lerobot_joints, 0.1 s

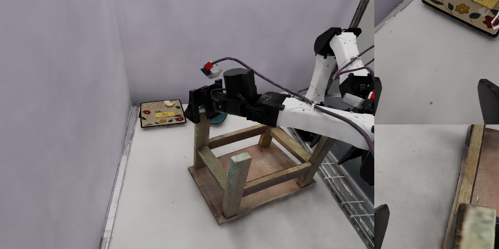R joints 82 80 52 7 50 16, 172 63 214, 83 50 -22, 52 -85 1, 74. L joints -38 135 130 -12 10 7, 519 -131 240, 64 -72 -27, -76 -65 -6, 85. Camera 583 472 644, -5 -79 -61, -100 6 0
{"right_j1.pos": 82.4, "right_j2.pos": 79.6, "right_j3.pos": 51.8, "right_j4.pos": 7.0, "right_j5.pos": 49.6, "right_j6.pos": 15.8, "right_grip.pos": 87, "left_j1.pos": -37.9, "left_j2.pos": 134.5, "left_j3.pos": 129.6, "left_j4.pos": -11.9, "left_j5.pos": 9.9, "left_j6.pos": 6.5, "left_grip.pos": 100}

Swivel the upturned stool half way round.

{"right_j1.pos": 82.3, "right_j2.pos": 79.3, "right_j3.pos": 51.8, "right_j4.pos": 7.2, "right_j5.pos": 50.8, "right_j6.pos": 16.0, "right_grip.pos": 88, "left_j1.pos": -38.7, "left_j2.pos": 135.3, "left_j3.pos": 128.4, "left_j4.pos": -13.1, "left_j5.pos": 14.4, "left_j6.pos": 4.8, "left_grip.pos": 100}
